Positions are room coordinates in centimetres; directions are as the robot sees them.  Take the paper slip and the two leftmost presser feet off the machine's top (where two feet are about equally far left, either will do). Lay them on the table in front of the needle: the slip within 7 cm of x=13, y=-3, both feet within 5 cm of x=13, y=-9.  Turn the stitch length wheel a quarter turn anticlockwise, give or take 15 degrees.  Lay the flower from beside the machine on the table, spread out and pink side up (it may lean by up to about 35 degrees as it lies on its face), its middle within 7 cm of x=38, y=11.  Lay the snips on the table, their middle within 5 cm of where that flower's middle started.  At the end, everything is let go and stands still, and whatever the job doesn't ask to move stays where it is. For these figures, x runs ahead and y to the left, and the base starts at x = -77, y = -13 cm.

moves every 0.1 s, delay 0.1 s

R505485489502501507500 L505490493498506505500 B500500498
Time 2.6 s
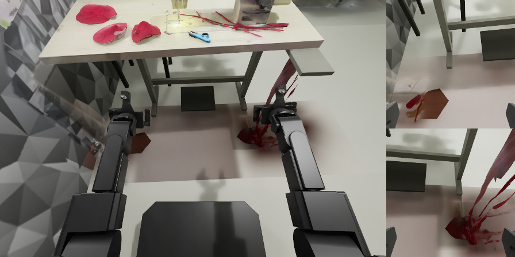C560 R575626348508551586599487499099e581606229 L438631346489554583599514505099e435606229

R512468479505502515500 L512479486495512510500
R520455473508504517500 L512468483497515514500
R521452473509505516500 L512464484498515514500
R521451475509504515500 L515465484497515513500
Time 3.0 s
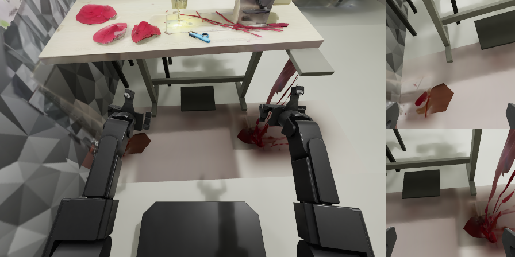C560 R578615340497547588599513496099e581606221 L442624340494561579595527487099e428604227

R520452473508504516500 L516466483498515513500
R520454473508504515500 L515466483498515513500
R520453473508504515500 L515468481497515513500
R518454472507504516500 L516467482497516512500
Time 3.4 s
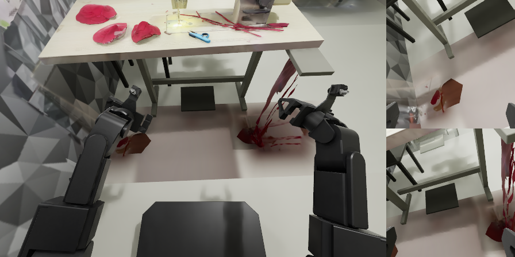C560 R583601331490539592594535495099e581606213 L446615334497565576586540469099e420601227

R519454472508505516500 L517466484497516512500
R518454472508504516500 L515464486498515512500
R516456471507504516500 L517461487499516512500
R516456471508504516500 L516463485498516512500
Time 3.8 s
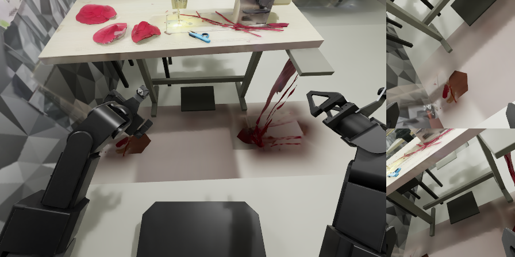C560 R591583319486527595580560495099e580606206 L452604326500573569568551447099e411596231

R515455471508504516500 L516464485498516512500
R511473481505504509500 L515464486498516513500
R503487492503502502500 L516465485498516512500
R498498498 L515466485499516512500e452440550
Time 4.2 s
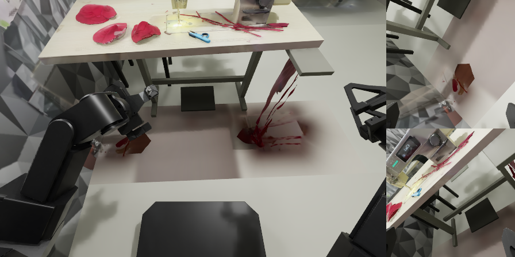C560 R595572312486519597571570497099e578606205 L457595320501578563549555432099e404588241

R499498499 L515468484498516513500e434399568
R499498499 L504470483498516519500
R499498499 L508475483497514514500
R498498499 L510482482497513511500
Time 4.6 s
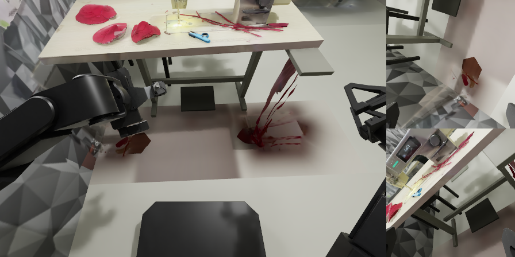C560 R595572312486519597571571497099e577606205 L462583315500580560528557423099e387560261

L505491488498508507500
L501493491498506505500
L503495490497505504500
L503489493499505505500e502465516
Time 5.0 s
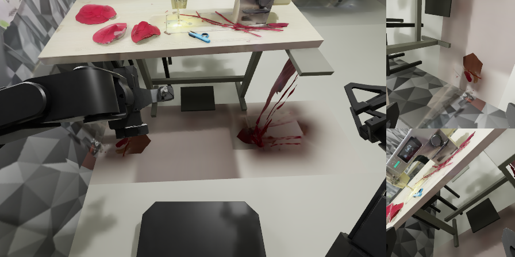C560 R594572312486518597571571497099e577606205 L465579311500583556514556418099e386541273

L502490493499505505500e502468513
L501493492499505504500
L501495491498504503500
L502494492498504503500e503477508
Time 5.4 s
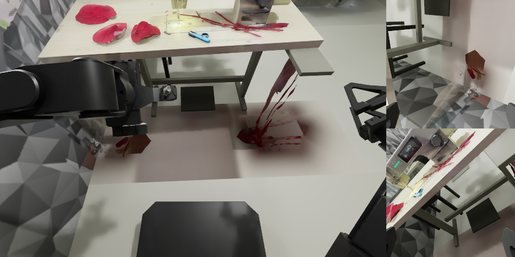C560 R594572312486518597570571497099e577606205 L466576310499583555508555417099e387531277

L502493494499504503500e504475509
L501495495500503502500
L502500494
L502501495
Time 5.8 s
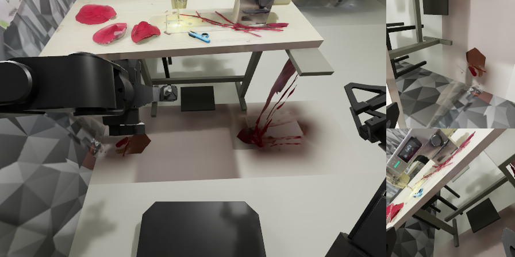C560 R594572312486518597570571497099e577606205 L466574309498583555505555417099e388526279

L502501496
L501501496
L501501496
L501500497
L501500498
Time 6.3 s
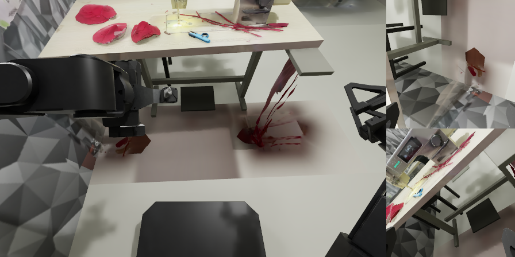C560 R594572312486518597570571497099e577606205 L466574308498584555504555416099e388526279

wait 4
B505500501
B510500502
B515500502
B519500502
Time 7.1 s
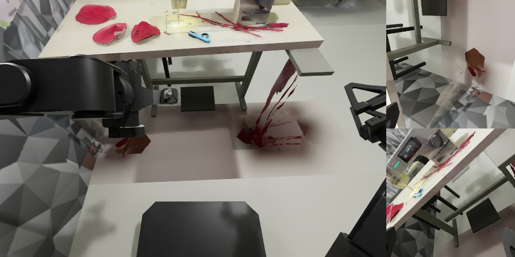C560 R592570318485518597570571497099e575604211 L464572313498584555504555416099e386524284

B520500502
B521500502
B521500502
B521500502
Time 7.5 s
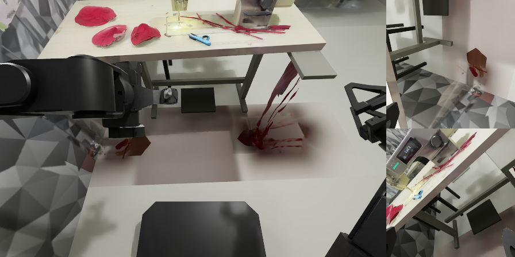C560 R591575315485518597570571497099e574609208 L463577311498584555504555416099e385529282

B521500502
B521501502
B520501502
B520501503
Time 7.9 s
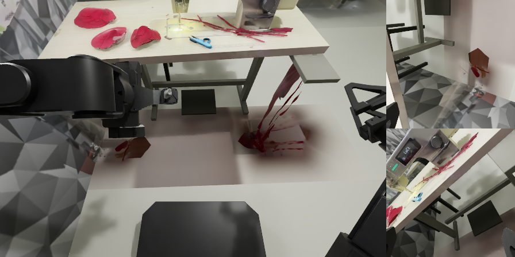C559 R593569315487518597570571496099e575603208 L465571312499584555503555416099e387523284

B520501502
B521501502
B521501502
B521501502
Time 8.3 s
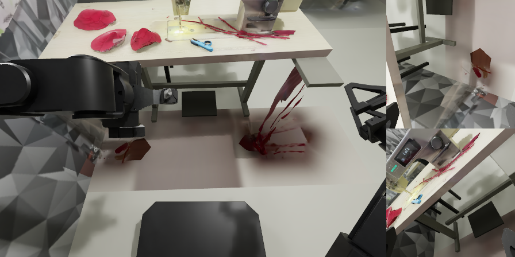C560 R593571316486518597570571497099e575605208 L465573312498584555504555416099e386525283

B521501503
B521501503
B520501502
B520501502
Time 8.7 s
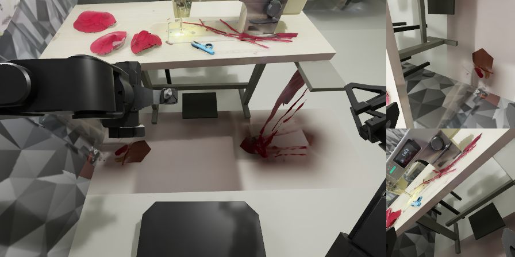C560 R595572315484518597570571498099e579606208 L467574310497584555505555416099e389526280

B520501502
B521501502
B521501503
B521501503
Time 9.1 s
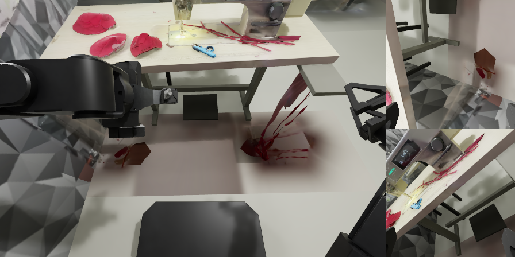C559 R592572315486518597570571497099e574606208 L464574312498584555503555416099e386526283

B521501502
B521501502
B521501502
B521501503
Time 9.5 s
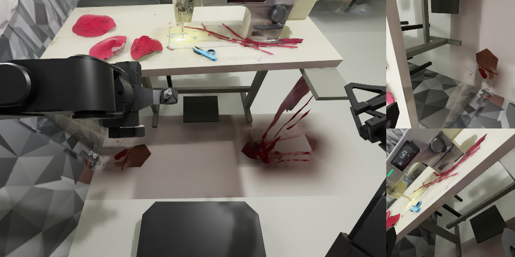C559 R594570314486518597570571497099e577604207 L466572311498584555504555416099e388524282

B521501503
B520501502
B520501502
B520501502
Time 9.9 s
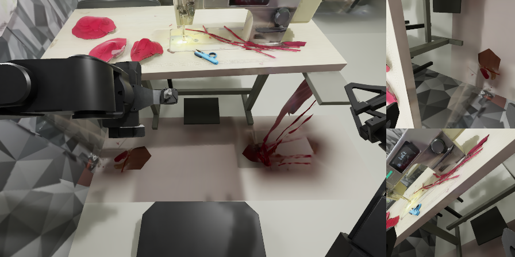C559 R591572313486518597570571497099e573606206 L463575310498584555503555416099e384526281

B520501502
B521501502
B521501503
B521501503
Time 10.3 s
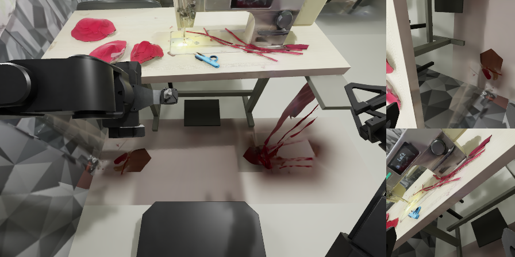C560 R593572314486518597570571497099e575606207 L465575310498584555504555416099e386526282

B521501502
B521501502
B521501502
B521501502
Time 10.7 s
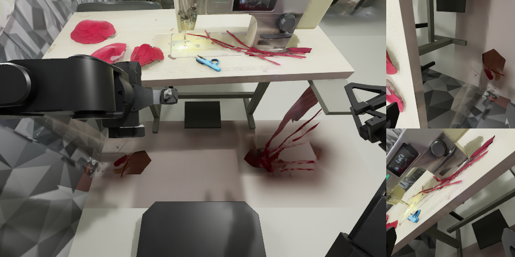C560 R591572316484518597570571498099e575606208 L463575311497584555505555416099e385527281

B521501502
B521501503
B520501502
B520501502
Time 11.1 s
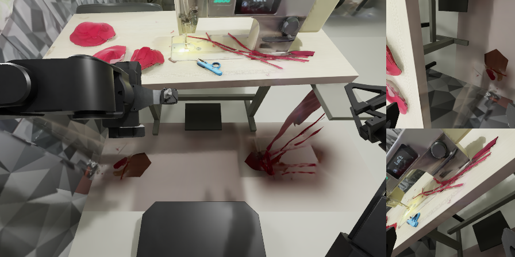C560 R592572315485518597570571497099e575606208 L464575311498584555504555416099e386526281

B520501502
B521501503
B521501503
B521501502
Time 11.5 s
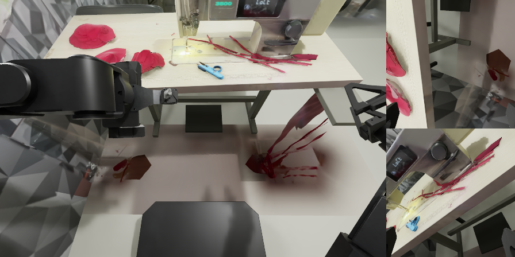C560 R594571315486518597570571497099e576605208 L466574311498584555504555416099e387526282

B521501502
B521501502
B521501502
B521501502
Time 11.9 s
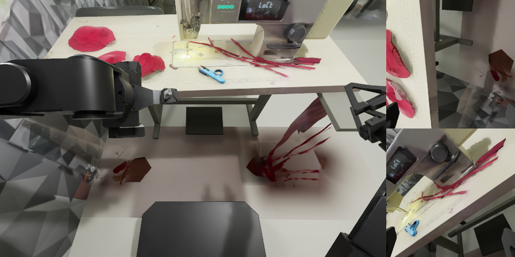C560 R594573315485518597570571497099e576607208 L466575311498584555504555416099e387527281

B521501503
B520501503
B520501502
B520501502
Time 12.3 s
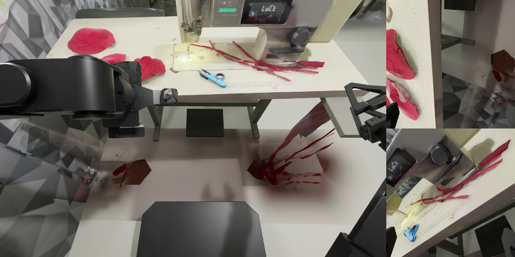C559 R595573317485518597570571497099e578607210 L467575313498584555504555416099e389527283

B520501502
B521501502
B521501503
B521501503
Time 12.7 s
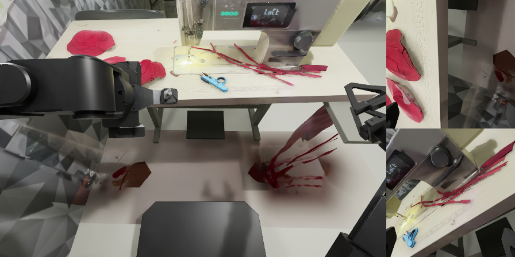C560 R592570316485518597570571497099e575604209 L464572312498584555504555416099e386524282

B521501502
B521501502
B521501502
B521501502
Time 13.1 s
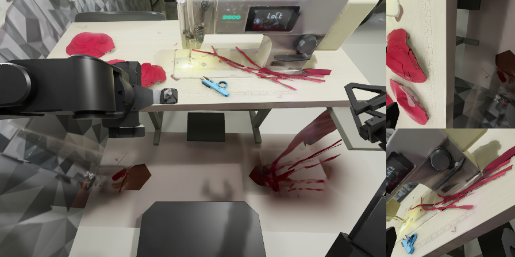C560 R593571314487518597570571496099e575605207 L465574312499584555503555416099e387525284

B521501503
B521501503
B520501502
B520501502
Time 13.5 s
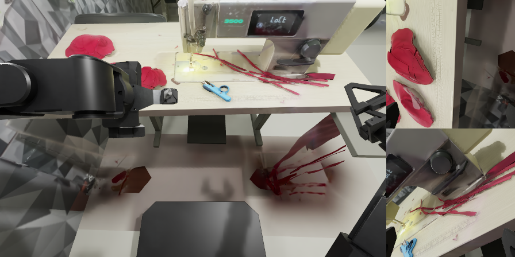C560 R591572318486518597570571497099e573606211 L463575315498584555503555416099e385526287

B520501502
B521501502
B521501503
B521501503
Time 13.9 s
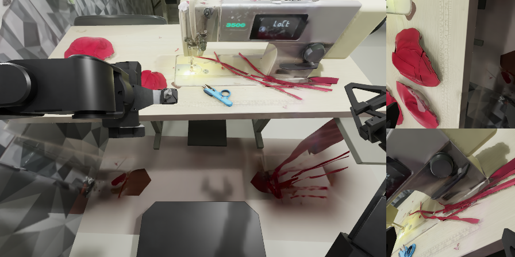C560 R595572315487518597570571496099e576606208 L467574313499584555502555416099e388526285

B521501502
B521501502
B521501502
B521501502
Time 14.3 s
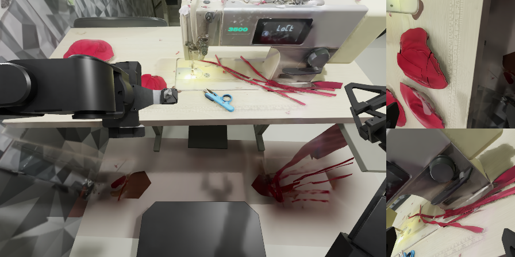C560 R593571316486518597570571497099e575605209 L465574313498584555503555416099e387525284

B521501503
B520501503
B520501502
B520501502
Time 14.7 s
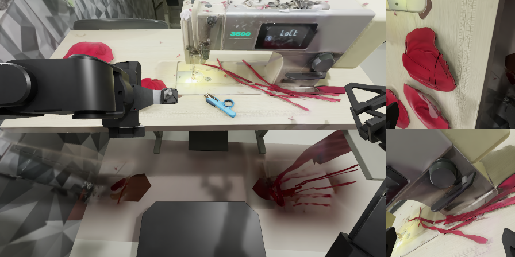C560 R593573316486518597570571497099e575607208 L465575312498584555503555416099e387527284

B521501502
B521501502
B521501502
B521501503
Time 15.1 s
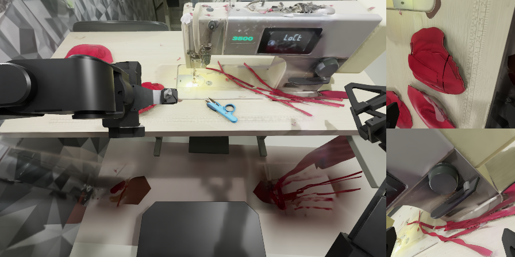C559 R590573317485518597570571497099e573607209 L462575313498584555504555416099e384527283

B521501502
B516501502
B511501501
B506501501
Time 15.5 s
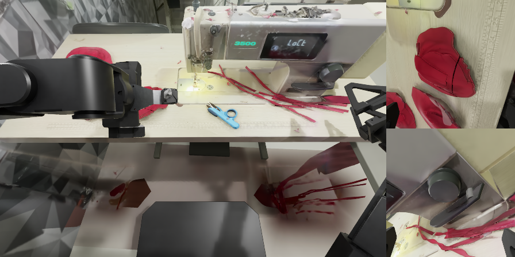C559 R593572316485518597570571498099e576607208 L465575311498584555504555416099e386527281

hold
hold
hold
hold
R499500510500500499463 L497514504500502500461
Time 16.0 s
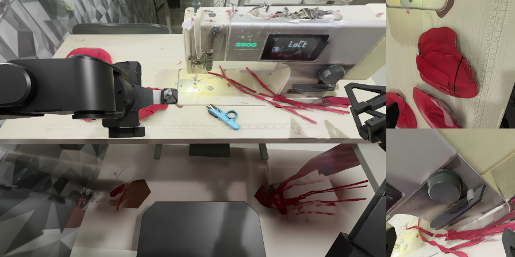C559 R593572315485518597570571498099e576607208 L465575310498584555504555416099e386527281

R498500519500500499463 L495528508500505501461
R498500517500500500476 L489527507499501502475
R499501518 L486530506498499502500
R500503519 L489528508500502501500e496500496
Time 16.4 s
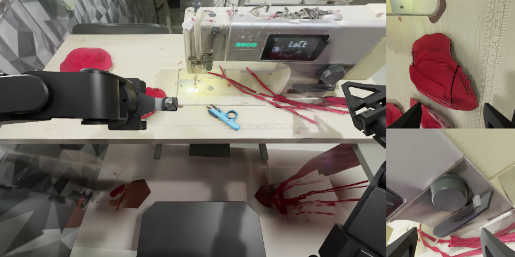C559 R591572320485519597570571497060e576607213 L465582313503582557499557418059e386529280

R499501519 L487530505498501502500e498499497
R499501519 L487522507499499503500
R500503519 L492512511
R499502519 L494513509
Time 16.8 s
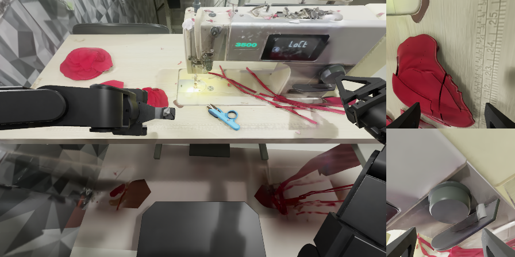C560 R593571324485518597570572497061e579607217 L466589314504583555496555417059e388528279

R501502512 L496510505
R502503510 L497510502
R503503510 L498509502
R502502511 L498510502
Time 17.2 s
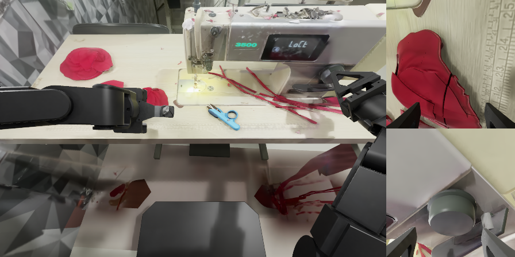C560 R593571328485518597569572497061e579607220 L465591316503583555497555417059e389528279

R503501510 L498509502e503499504
R503501508 L498508501e503498504
R503501509 L498507503
R504501510 L500505506
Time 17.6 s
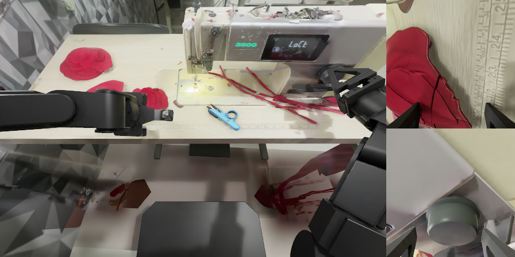C560 R593572331485518597569572497061e579607223 L464594315502584554496554416059e389528279

R503501508 L500505504
R504500504 L501504502
R504501502 L502503502
R504501502 L502503502
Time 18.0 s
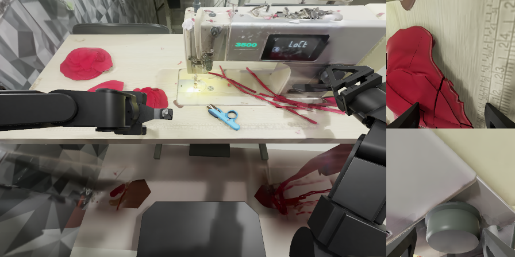C560 R593572332485518597569573498061e579607224 L464594316502584555497555416059e389528279

R504501502 L502502501
R504501502 L501502500
R503501502
hold
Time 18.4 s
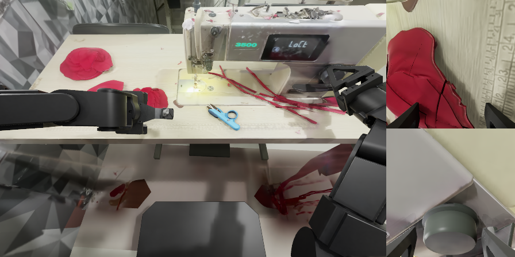C560 R593572332485519597570572497061e580607224 L464595317502583555496555417059e389528280

hold
hold
hold
R500500500501500499475 L501501499500500500460
R500500500501500499475 L501501499500500500460
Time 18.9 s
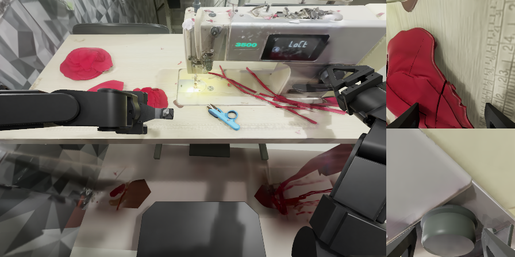C560 R594572333486518597570571497051e580606224 L464595317502583555497555417046e389529280

R500501499499500500485 L500500499499500500460
R500501499500500500486 L499499500500500500475
R500500500500500500486 L499499501500500500491
L499499501500500500491
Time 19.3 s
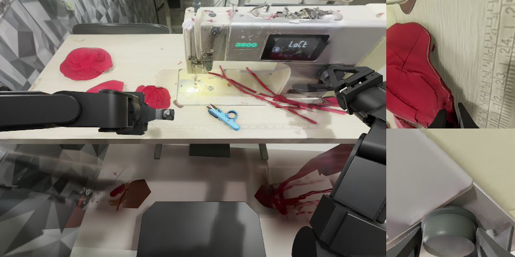C560 R594572333486518597570571497051e580606224 L465595317502584555496555416010e390529280

L499498501500499500491
hold
hold
hold
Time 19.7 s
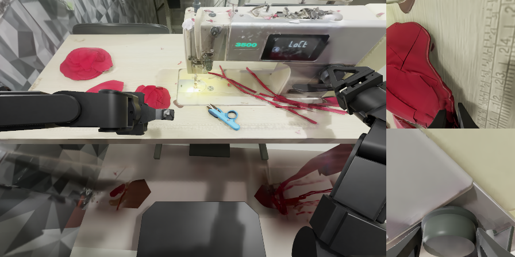C560 R594572333486518597570571497051e580606224 L464595316502584555497555416010e390529280

hold
hold
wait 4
R500500500500500494490 L499486507499500500491
R500500500500500489490 L498473513497500500491
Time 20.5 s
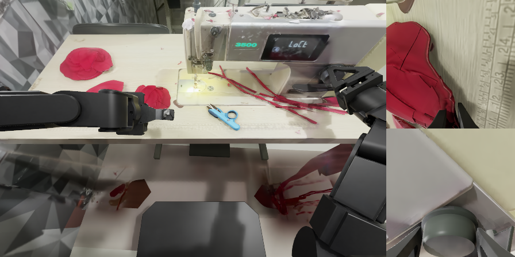C560 R594572333486518597571570497051e581606224 L464595316502585553497553415010e390528280

R499500499499500487490 L497460524500500500491
R499500499500500492490 L497474519
R499500500500500492490 L497477516500499500491
R499500500500500489490 L497475514496499501491
